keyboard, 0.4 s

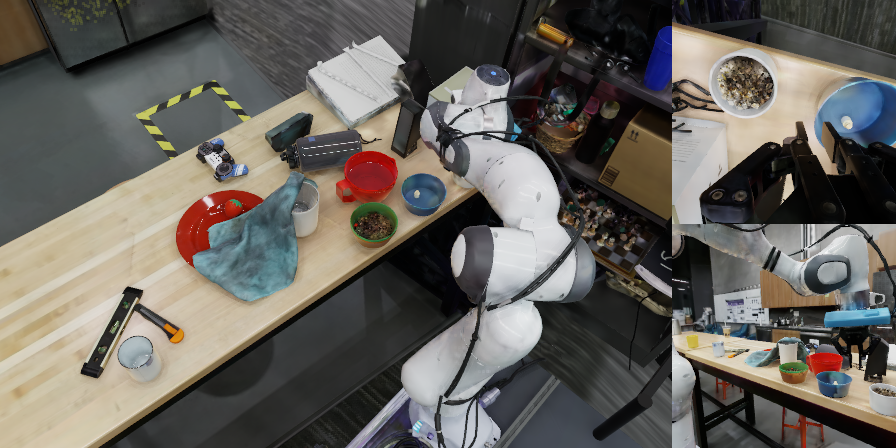R 296 1130 972, -7 99 15, -64 6 -76, 22. Camera 1246, 0 82 57, 100 0 0

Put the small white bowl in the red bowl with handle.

> d11 w4 k2 q1 l2
